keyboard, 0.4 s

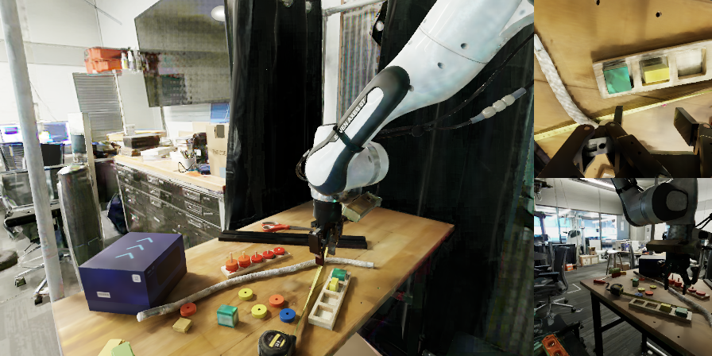R 138 390 666, -2 100 2, -64 1 -77, 54. Camera 471, -1 25 97, 100 5 0

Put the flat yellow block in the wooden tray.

> a46 r4 s17 e10 x1
